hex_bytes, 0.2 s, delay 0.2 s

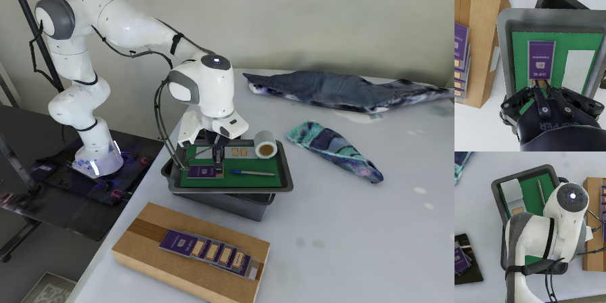R -23 572 613, -1 100 1, 0 -1 100, 16. Camera 714, 0 64 77, 100 0 0

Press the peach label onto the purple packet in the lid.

8028037E0800800800D04
